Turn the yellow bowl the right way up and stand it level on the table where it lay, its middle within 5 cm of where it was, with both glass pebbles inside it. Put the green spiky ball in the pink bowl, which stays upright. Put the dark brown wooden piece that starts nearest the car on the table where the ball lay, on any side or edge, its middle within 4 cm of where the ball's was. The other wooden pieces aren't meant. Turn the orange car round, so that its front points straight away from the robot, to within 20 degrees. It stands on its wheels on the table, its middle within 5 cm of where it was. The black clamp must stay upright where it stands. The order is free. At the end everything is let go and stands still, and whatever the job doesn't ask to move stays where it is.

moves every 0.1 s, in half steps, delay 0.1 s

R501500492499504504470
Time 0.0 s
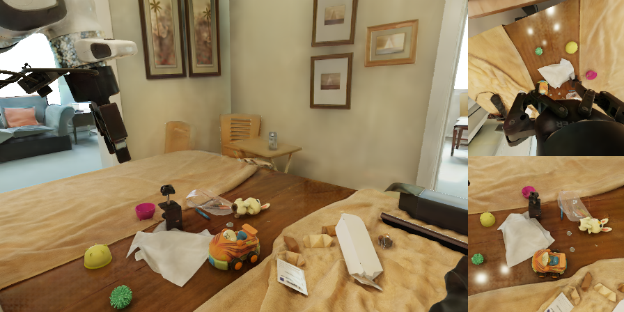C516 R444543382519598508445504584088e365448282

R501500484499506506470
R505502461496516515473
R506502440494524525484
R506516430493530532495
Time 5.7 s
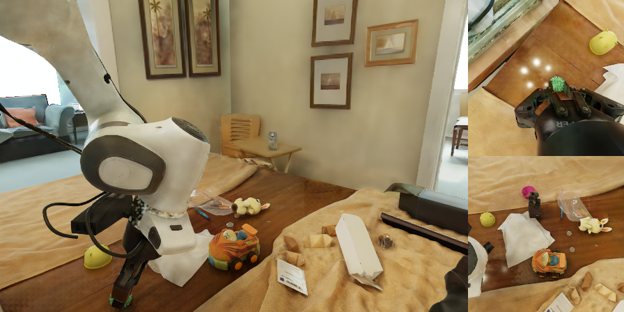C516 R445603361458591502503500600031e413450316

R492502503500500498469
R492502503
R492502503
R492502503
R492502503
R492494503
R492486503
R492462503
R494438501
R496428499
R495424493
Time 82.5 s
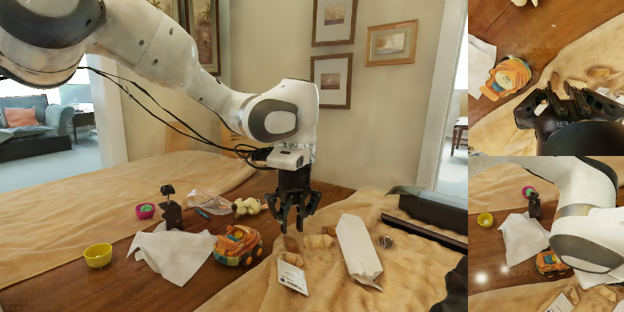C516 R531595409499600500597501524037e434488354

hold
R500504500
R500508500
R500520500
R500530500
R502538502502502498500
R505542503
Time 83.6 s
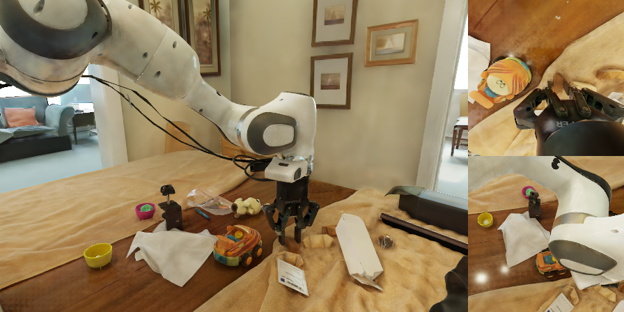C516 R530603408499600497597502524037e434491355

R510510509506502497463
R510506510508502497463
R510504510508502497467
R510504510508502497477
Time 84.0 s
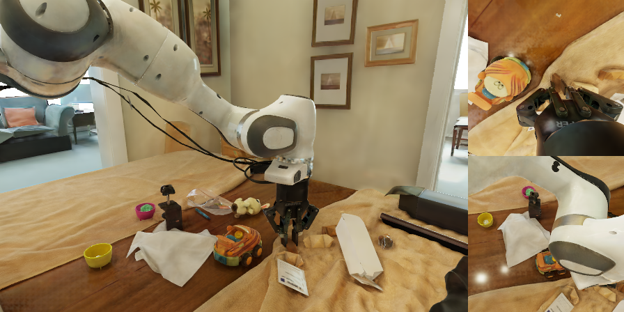C516 R530604408499600497597502524021e434492355

R510504510508502497479
R507504507506500499480
R503504504504500499480
R500504502
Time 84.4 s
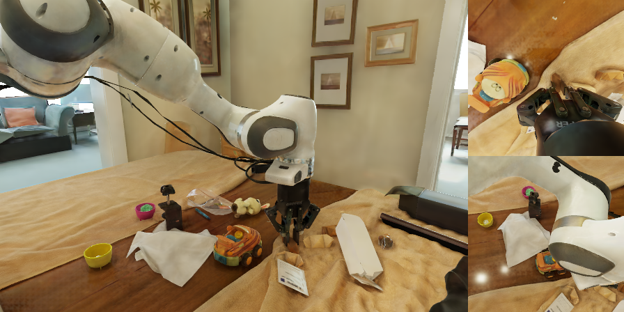C516 R532604409500600499597500522021e435492355

R500504502
R498504500
R498504498
R498496498
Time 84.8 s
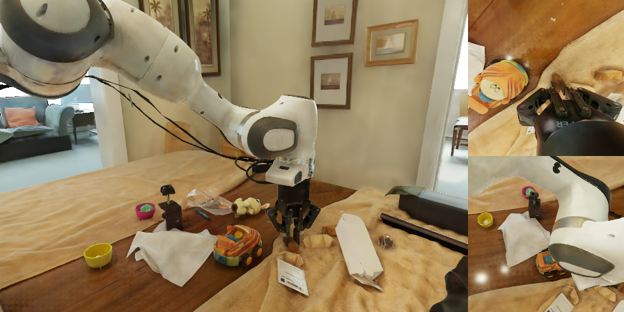C516 R532604409500600500597500522021e435492355

R498488498
R498464498
R498440498
R498428498
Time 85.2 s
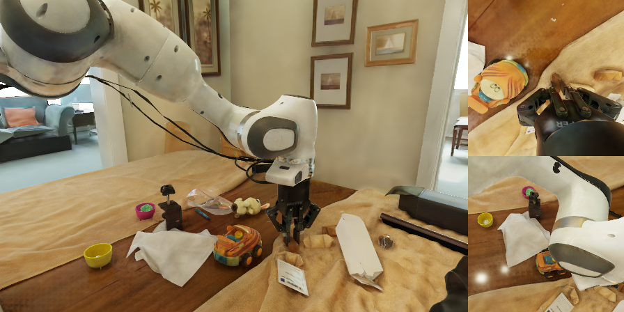C516 R532603410501600500597499523021e435491355

R495422495
R490436490
R487452486494500503490
R485468482492498503490
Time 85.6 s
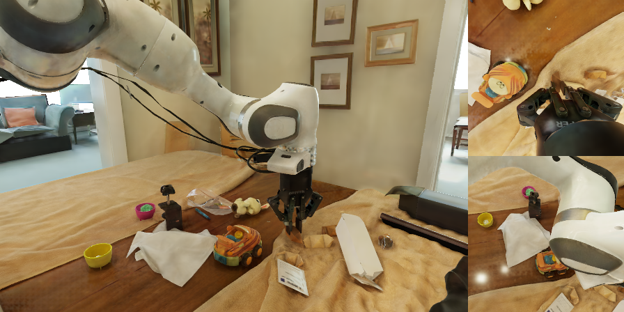C516 R533596411502600503597498523021e434489354

R485476482492498503490
R484478480492498503490
R484478480492500503490
R487478484492500503490
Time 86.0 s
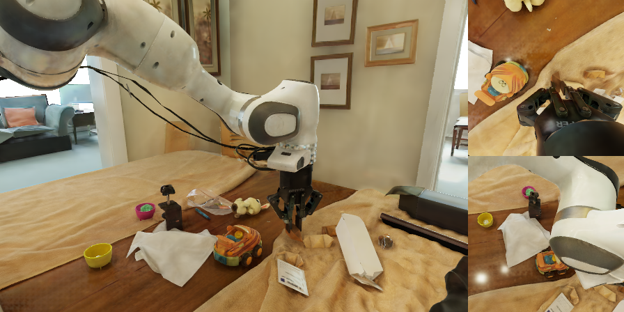C516 R533595410501600502597499523021e434488353

R490482488
R493490493
R495498497
R498504498
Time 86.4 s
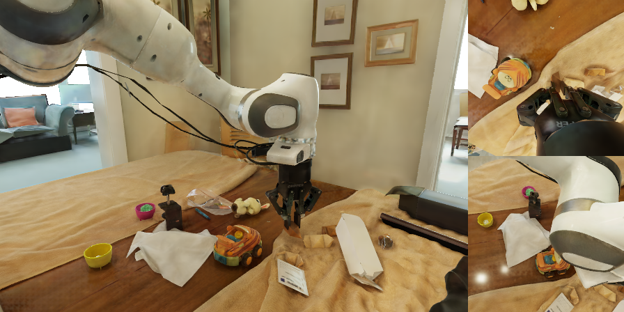C516 R532592409500600500597500524021e433487353

R500506498
hold
hold
R503500504
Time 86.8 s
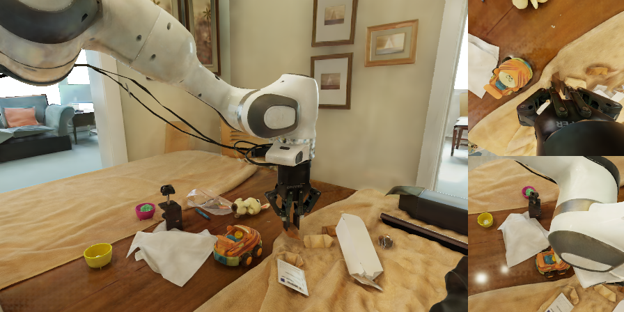C516 R531593409499600499597501523021e433487353

R503500504
R503500504
R505500503
R505500503
R505500503
R493494497
R482486491
R458474479
R435462466
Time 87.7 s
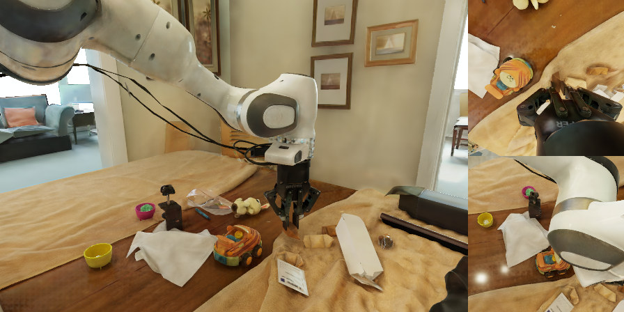C516 R530592408500600499597500523021e431484353

R425458462
R413456456
R406456451
R404458447
